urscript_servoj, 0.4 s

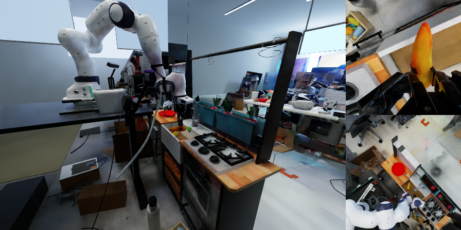R joints -38 58 4 -106 -16 168 1, 509 -312 150, 8 -3 -100, 37 93 1, 24. Camera 147 -1038 488, 37 88 -29, 92 -39 0
servoj([-0.6652, 1.0188, 0.0782, -1.8501, -0.2829, 2.9376, 0.0248])
rq_move(184)

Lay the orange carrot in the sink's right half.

servoj([-0.5465, 1.1166, 0.0146, -1.7067, -0.1551, 2.9148, 0.2468])
rq_move(255)
